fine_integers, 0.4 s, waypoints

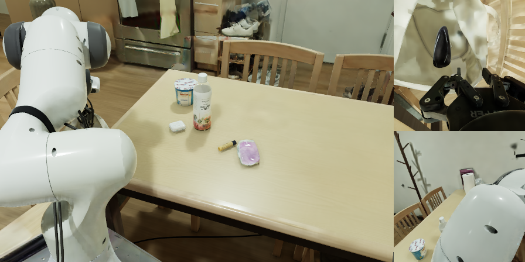R 485 610 -46, 14 24 -96, 1 97 24, 54. Camera -225 -425 732, 67 45 -58, 56 -83 0
48540,60962,-4621,374,29776,3640,5364

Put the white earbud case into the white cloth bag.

48728,60361,1248,517,29737,3580,5388
